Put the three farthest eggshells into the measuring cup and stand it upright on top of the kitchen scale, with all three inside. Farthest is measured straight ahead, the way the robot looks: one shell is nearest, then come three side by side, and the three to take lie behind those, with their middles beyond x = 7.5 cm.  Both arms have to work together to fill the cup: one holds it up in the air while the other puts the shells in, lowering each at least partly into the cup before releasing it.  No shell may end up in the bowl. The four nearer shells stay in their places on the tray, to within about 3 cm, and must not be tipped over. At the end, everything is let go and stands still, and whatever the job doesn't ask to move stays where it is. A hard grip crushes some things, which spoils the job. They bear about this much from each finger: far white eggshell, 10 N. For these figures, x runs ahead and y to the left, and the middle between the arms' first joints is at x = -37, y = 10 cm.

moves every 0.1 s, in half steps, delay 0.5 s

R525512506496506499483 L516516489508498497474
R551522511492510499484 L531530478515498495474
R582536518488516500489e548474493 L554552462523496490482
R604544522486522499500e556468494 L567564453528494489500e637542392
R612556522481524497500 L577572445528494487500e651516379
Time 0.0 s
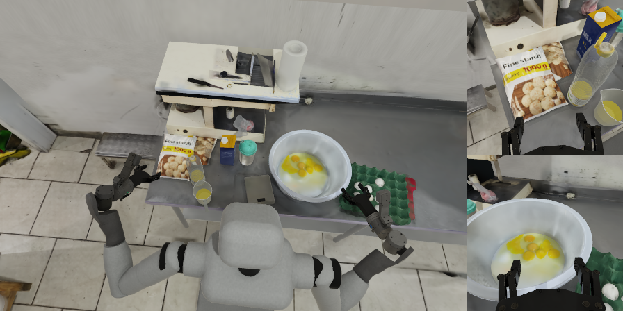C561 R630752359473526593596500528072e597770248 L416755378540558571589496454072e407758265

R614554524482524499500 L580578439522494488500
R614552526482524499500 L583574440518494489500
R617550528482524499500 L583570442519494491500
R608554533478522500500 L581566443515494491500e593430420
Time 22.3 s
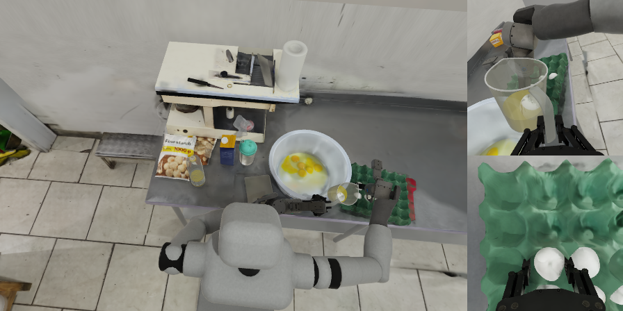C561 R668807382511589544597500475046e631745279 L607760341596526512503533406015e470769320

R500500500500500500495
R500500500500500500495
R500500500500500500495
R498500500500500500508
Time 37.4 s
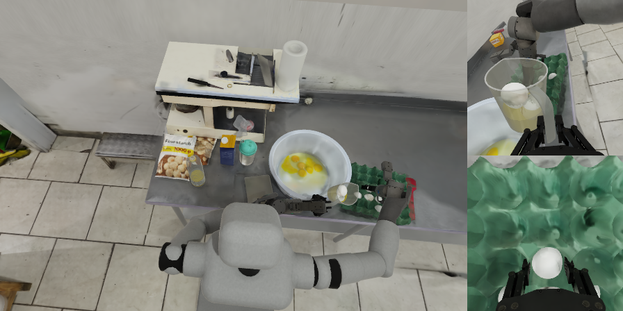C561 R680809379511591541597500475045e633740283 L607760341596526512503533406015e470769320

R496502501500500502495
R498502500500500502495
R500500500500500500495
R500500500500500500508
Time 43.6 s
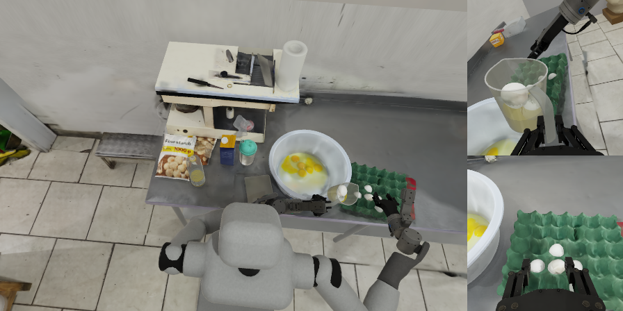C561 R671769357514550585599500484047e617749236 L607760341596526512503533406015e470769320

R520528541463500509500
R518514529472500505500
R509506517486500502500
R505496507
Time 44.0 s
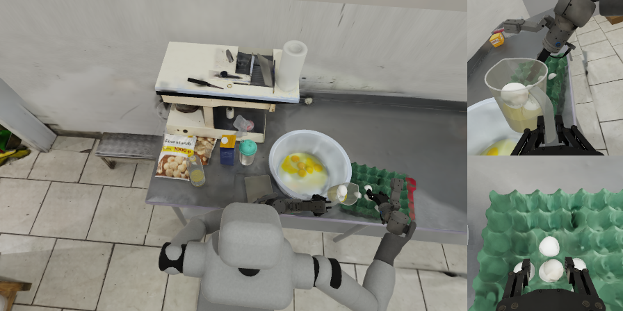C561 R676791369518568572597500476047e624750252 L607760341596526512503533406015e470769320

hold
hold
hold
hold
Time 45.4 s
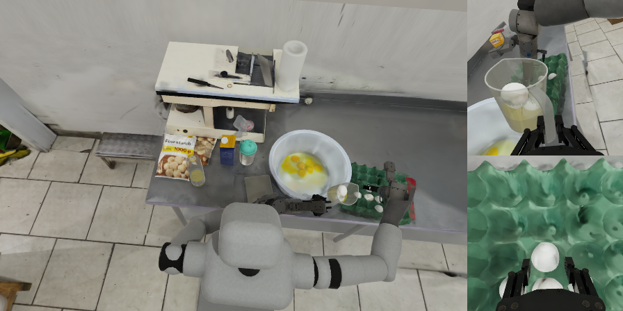C561 R681805378511590543597500475047e634739280 L607760341596526512503533406015e470769320

Re504492497
hold
hold
hold
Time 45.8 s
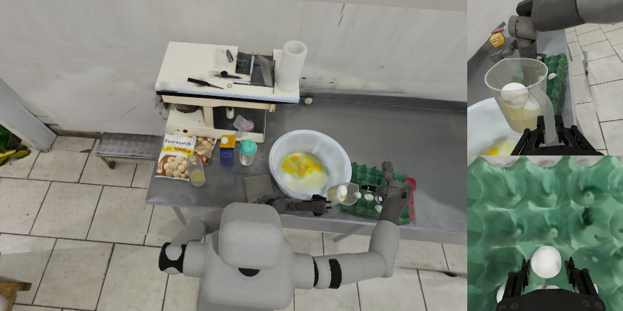C561 R681809379511591541597500476047e633740283 L607760341596526512503533406015e470769320

hold
hold
hold
R498504500
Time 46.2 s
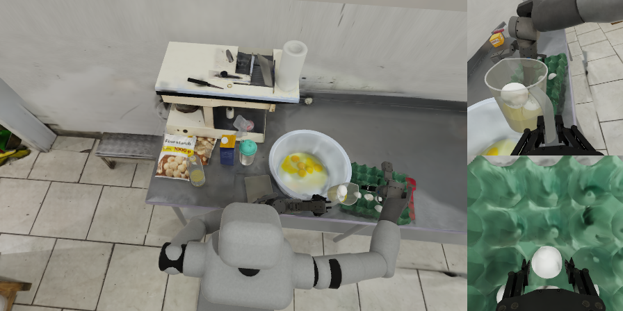C561 R681809378510591541597500476047e634739283 L607760341596526512503533406015e470769320

R498506500
R498506500
hold
hold
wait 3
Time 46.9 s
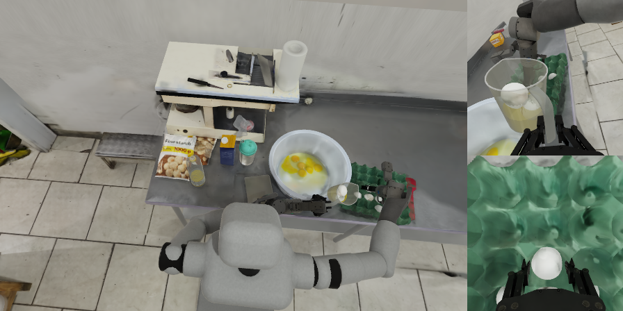C561 R681809379511591541597500476047e634739283 L607760341596526512503533406015e470769320

hold
R500504498
R500506498
R500506498
R500506498
R497506496
R497506496
R497506496
R497506496
R497506496
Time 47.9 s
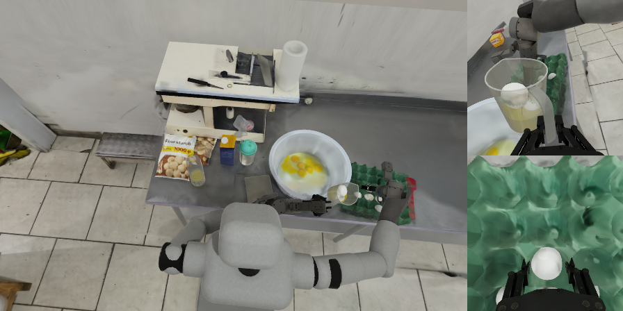C561 R681809379511590541597500476047e634739283 L607760341596526512503533406015e470769320

R497506496
R497506496
R497506496
R497506496
R497506496
R497506496
R497502496
R497500496
R497500496498500500495
R497500496498500500495
R498500498500500500495
R500500498500500500508
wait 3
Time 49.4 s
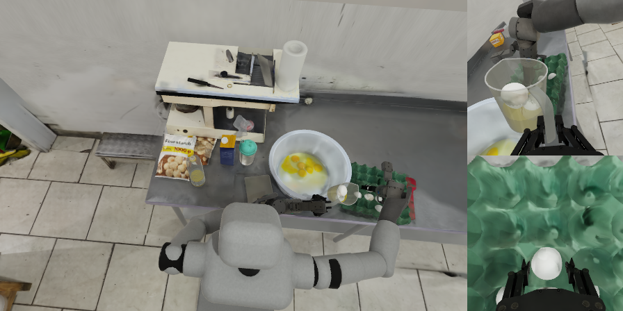C561 R681809379511590541597500475047e634739283 L607760341596526512503533406015e470769320

R498500498500500500514
R498498498
R500498500500500500495
R503494504502500500495
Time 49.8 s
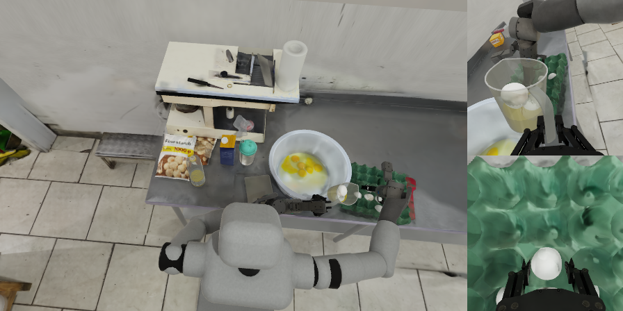C561 R681809379511590541597499475046e634739283 L607760341596526512503533406015e470769320

R503494504502500500495
R503494504500500500495
R503494504500500500495
R502496502500502500495
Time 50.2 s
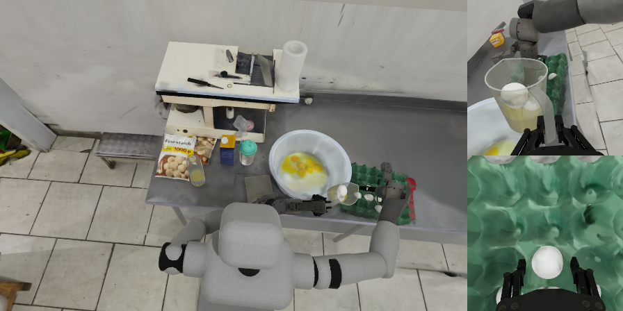C561 R680810378511591540597500476057e634739283 L607760341596526512503533406015e470769320

R502500500500500500495
R500500500500500500495
R500500500500500500495
R500502500500500500495
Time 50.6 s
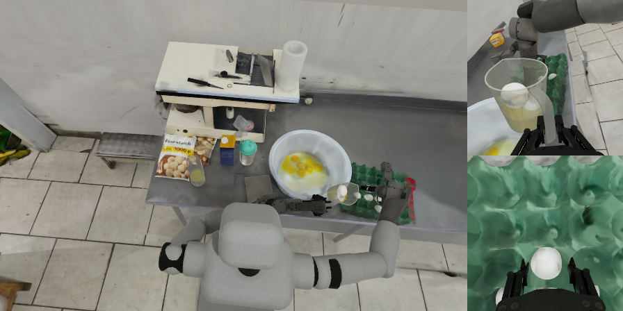C561 R680809379510591541597500476048e634739283 L607760341596526512503533406015e470769320

R500502500500500500495
R500502500500500500495
R500502498500500500495
R500500498500500500495
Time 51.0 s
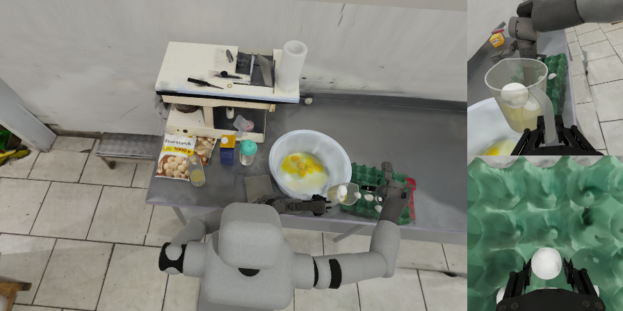C561 R681809379510591541597500476044e634739283 L607760341596526512503533406015e470769320

R500500498500500500495
R500502500500500500508
hold
R500500500
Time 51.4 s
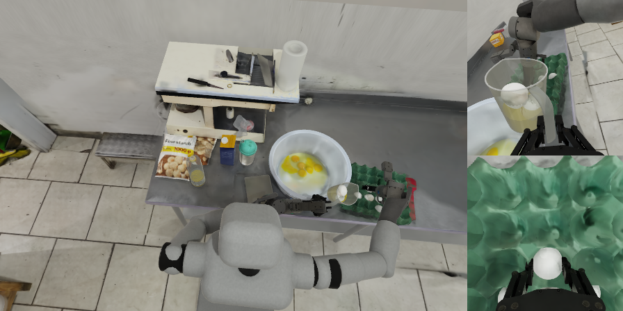C561 R681809379510591541597500475038e634739283 L607760341596526512503533406015e470769320

R500498500
R500492500
R500486500
R500480502
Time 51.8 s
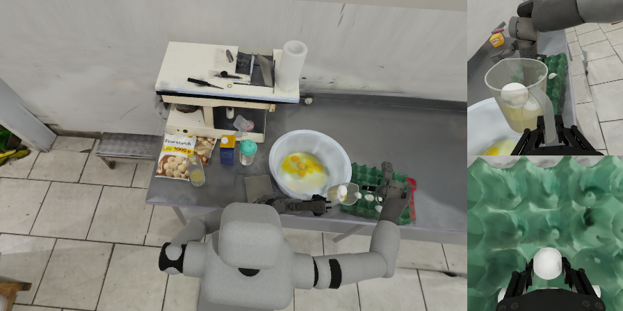C561 R681809379511591541597500475038e634739283 L607760341596526512503533406015e470769320

R499476504
R499470504
R499468504
R499466504e511476494
R499466504e511474494
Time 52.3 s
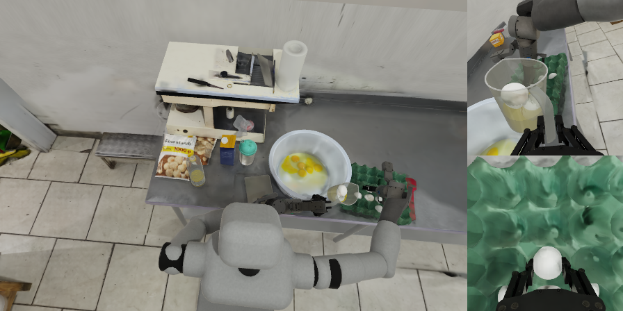C561 R681808378511591540597500475038e634739283 L607760341596526512503533406015e470769320

R504468501
R501470504
R499478504
R499486506
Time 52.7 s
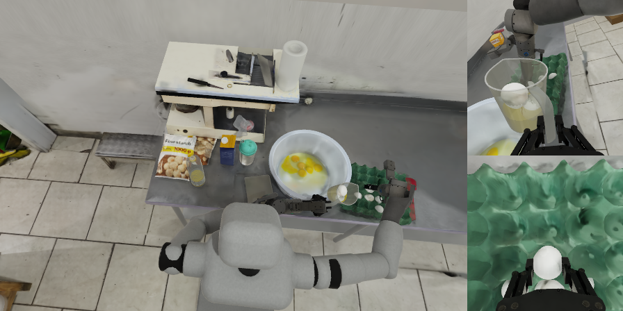C561 R680804378510591541597500475038e635737282 L607760341596526512503533406015e470769320

R499492506
R499494504
R500496502
R500496502
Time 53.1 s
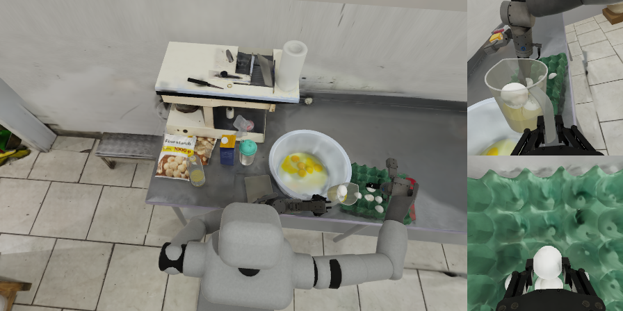C561 R681799378511591540597499475038e637734281 L607760341596526512503533406015e470769320

R498496502
R498496502
hold
hold
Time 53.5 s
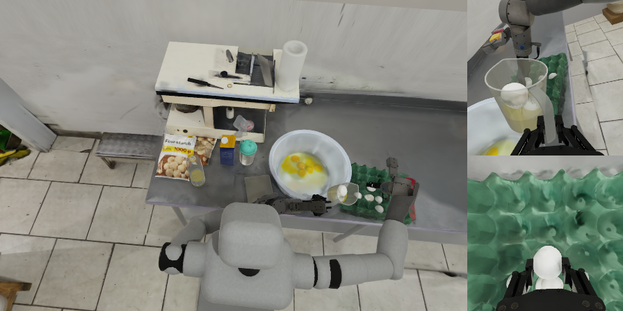C561 R681798378511591541597500475038e637733281 L607760341596526512503533406015e470769320

hold
R500496500
R500494498504500499500
R500492498506500499500
R501494496506498499500
R499488494510498498500
R499484492513498496500
R498480488517496495500e510476443
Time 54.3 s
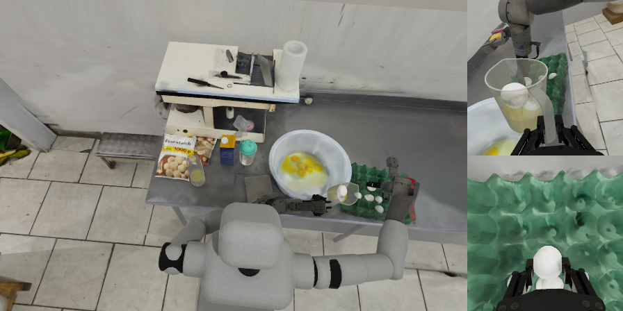C561 R680797378511590541597500475038e637733280 L607760341596526512503533406015e470769320

R496478487519496494500e511468439
R500474478517496493500
R493472475519494494500
R493460473521492494500
